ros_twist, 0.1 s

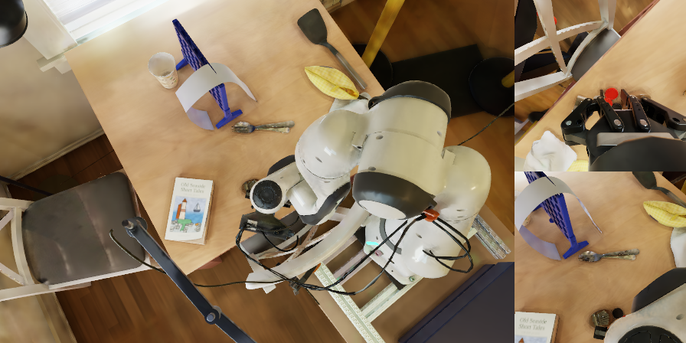R 300 224 20, 8 -10 -99, 77 64 0, 44. Camera 161 366 1236, 19 -13 -97, -60 -80 -1

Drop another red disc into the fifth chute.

twist: {linear: {x: -0.002, y: 0.000, z: -0.013}, angular: {x: 0.00, y: 0.00, z: 0.00}}
gripper: {position: 0.044}
